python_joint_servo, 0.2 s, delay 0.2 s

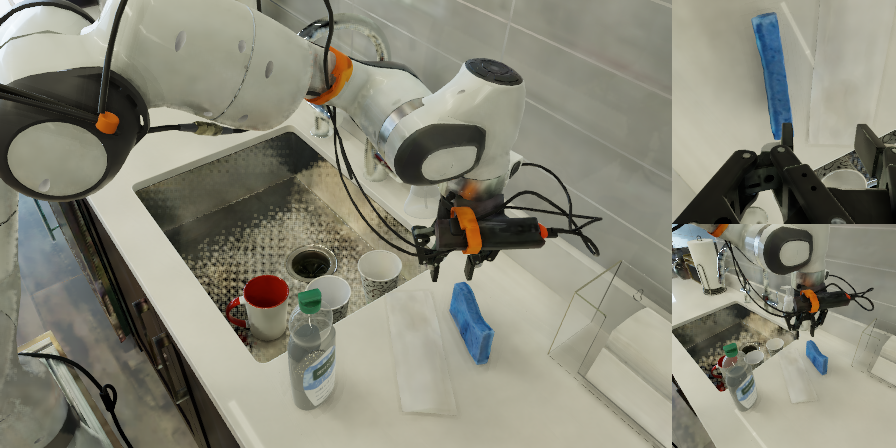R joints -22 19 3 -103 -1 122 -71, 601 -209 126, -1 0 -100, -82 57 1, 51. Camera 79 -567 798, 46 57 -68, 78 -63 0
arm.servo_j([-0.385, 0.338, 0.058, -1.798, -0.025, 2.130, -1.246])
arm.gripper.move(0.051)

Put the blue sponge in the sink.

arm.servo_j([-0.413, 0.384, 0.054, -1.735, -0.029, 2.115, -1.353])
arm.gripper.move(0.050)
